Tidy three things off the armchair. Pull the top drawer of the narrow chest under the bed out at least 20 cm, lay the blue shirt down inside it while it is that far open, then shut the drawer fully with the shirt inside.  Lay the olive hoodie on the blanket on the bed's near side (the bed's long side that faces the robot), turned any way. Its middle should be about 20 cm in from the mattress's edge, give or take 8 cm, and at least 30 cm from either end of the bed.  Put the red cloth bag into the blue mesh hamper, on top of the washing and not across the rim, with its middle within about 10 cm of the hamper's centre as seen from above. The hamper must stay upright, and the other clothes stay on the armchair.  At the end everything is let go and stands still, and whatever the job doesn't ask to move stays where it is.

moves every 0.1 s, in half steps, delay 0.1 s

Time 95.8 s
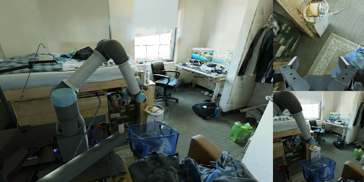C524 R517656542514587548573523436085

R625534344445468489500
R627530323441462492500
R625526302439456499500
R618518286437452504500
R609510269435446513500
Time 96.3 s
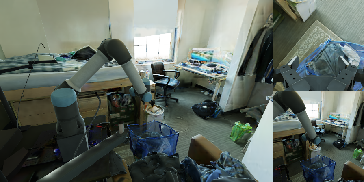C524 R535661519512596524584503446085

R597498258437442519500
R584488250439438526500
R570476245441436534500
R558466245447436541500
R545456251451436546500
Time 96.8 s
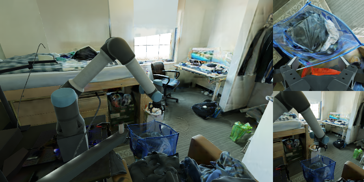C524 R550661483500600493596498474085

R533446259459436552500
R521440270464438555500
R513434283471442557500
R505434300477446555500
R501434320482450553500
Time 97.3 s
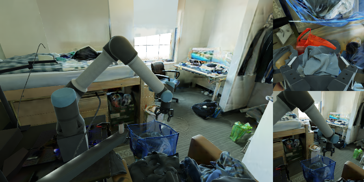C524 R554654451483594471598519502085

R497438342485456548500
R496444368490464543500
R496454395491472534500
R497464426495480525500
R498476452496488516500
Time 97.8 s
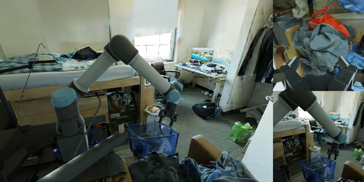C524 R554645425467584457587545522085

R500486473498492509500
R500492485499496504500
R502494491
R501496496
R501496498
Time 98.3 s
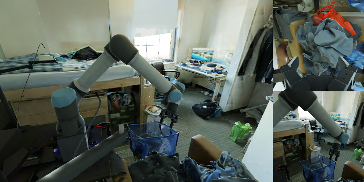C524 R554643421465582455583550525085

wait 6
R506504498501502502500
R519512492500504506500
R537526483501508510500
R556546471501514518500
R569564459501518525500
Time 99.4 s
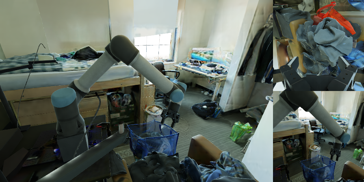C524 R556643419463581455583551524085

R578578448503524530500
R579588437502526535500
R571594431503528537500
R559596426503528537500
R543594429502528535500
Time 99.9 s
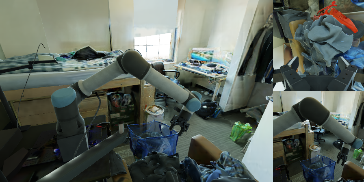C524 R569652412447575461577562515085

R528588433501526533500
R515576444502522529500
R506560457502516522500
R498544473503512516500
R495530485501506510500
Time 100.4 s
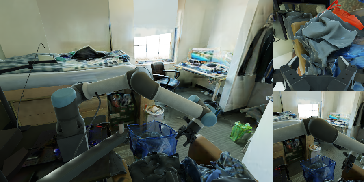C524 R574663402432566469568573507085

R494522493500504506500
R493518498
R494516500
R494514500
R494512500
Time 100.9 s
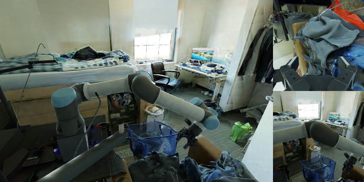C524 R574665401429564471566575506085

R496510501
R498506501
hold
hold
hold
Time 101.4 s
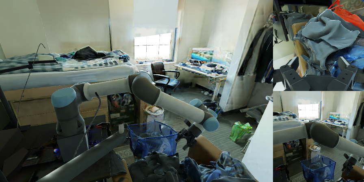C524 R573666401429564471565576506085

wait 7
R494504493499496496500
R489512484498494492500
R483518478495492491500
R479522473495490489500
R476524469492488488500
